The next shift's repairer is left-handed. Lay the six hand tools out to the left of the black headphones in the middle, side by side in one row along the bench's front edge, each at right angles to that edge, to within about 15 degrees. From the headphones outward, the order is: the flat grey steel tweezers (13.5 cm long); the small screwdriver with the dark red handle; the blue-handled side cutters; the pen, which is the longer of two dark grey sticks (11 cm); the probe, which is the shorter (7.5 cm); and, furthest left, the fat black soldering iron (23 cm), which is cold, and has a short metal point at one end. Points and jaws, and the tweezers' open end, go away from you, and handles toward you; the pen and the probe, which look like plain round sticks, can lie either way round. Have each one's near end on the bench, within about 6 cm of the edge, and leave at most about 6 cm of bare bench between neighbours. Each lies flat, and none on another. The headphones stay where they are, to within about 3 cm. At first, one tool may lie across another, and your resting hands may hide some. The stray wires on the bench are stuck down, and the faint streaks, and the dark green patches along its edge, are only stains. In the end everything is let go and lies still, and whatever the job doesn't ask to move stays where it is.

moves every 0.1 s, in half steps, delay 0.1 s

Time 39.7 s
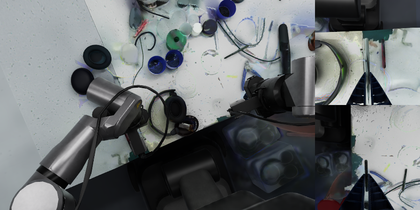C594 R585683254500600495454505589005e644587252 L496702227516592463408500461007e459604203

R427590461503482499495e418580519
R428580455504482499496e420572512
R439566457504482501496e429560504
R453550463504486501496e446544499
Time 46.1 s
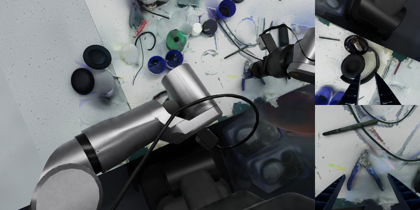C594 R606704279500600501596500529087e646592250 L529675235508596474434486426029e474581220

hold
hold
L500502500502498501500e500502500
L504512499502496501500e500514500
L511524497502492501500e501530498
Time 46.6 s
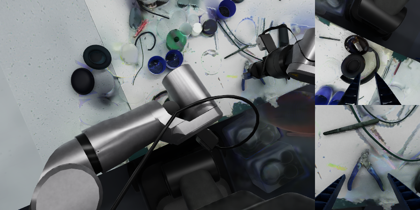C594 R606705279500600501596500529087e646592250 L529676235508597475435487425029e474583220

L521536494504484501500e503546497
L529544495506480502500e504558495
L539550492504478499500e507568492
L547554490506472496500e507576485
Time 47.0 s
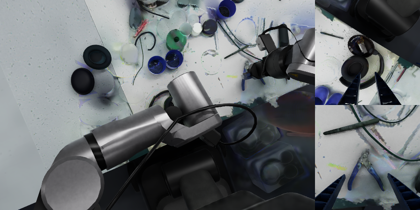C594 R606705279500600501596500529087e646592250 L534684235510598481446489416029e475593218

L552554494508466494500e508582477
L563550495509462492500e511586472
L569544495508456490500e516588465
L570538500508450488500e518586459
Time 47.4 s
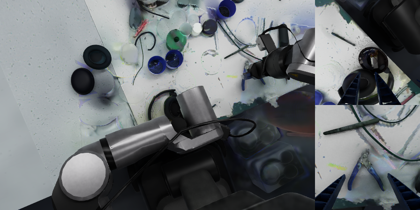C594 R606705279500600501596500529087e646592250 L545695235518598492473497404029e478609213

L568532504507446485500e519584454
L565526507506446483500e523578449
L557520513506444483500e524572447
L548514514503442484500e526564446
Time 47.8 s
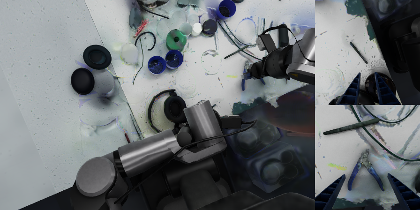C594 R606705279500600501596500529087e646592250 L558700238528596508514504401029e482625204

L539508515501444484500e528556448
L530506516501448485500e526548452
L520504515500454487500e525538458
L513502513499462489500e521530463
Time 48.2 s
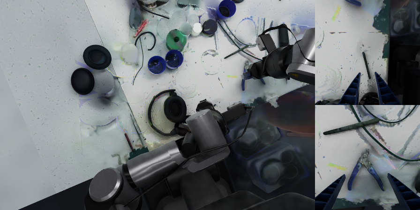C594 R606705279500600501596500529087e646592250 L563702242532593520547503412029e487634196

L508502509500472494500e516522472
L505500504499482496500e509512484
L504500501501492498500e504504493
hold
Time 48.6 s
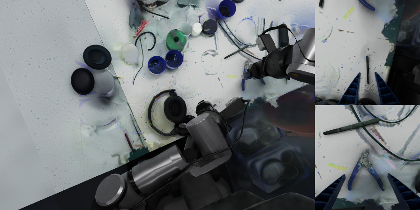C594 R606705279500600501596500529087e646592250 L564702243532592525561500421029e489638191

hold
hold
hold
R500504500 L502506501500500500500
R499510497 L503516499500502500500
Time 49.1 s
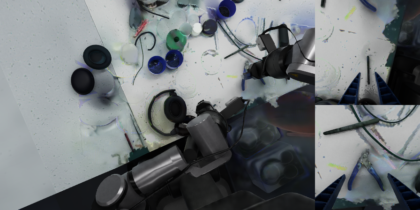C594 R606705279500600500596500529087e646592250 L565702243532591525562501421029e489638191

R499514497500502500500 L499522497e489488515
R499514497 L499522497500502500500e485486518
R501514498 L492522504
R503514499 L494522500
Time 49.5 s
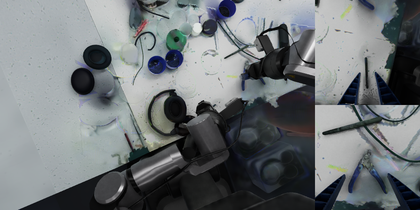C594 R605707278500600501596500528087e645594250 L565706243533591525561500420029e488636192

R504514499 L496520501
R504516499 L496518501e496492511
R503514499 L498514499e496490513
R503510497 L495510503
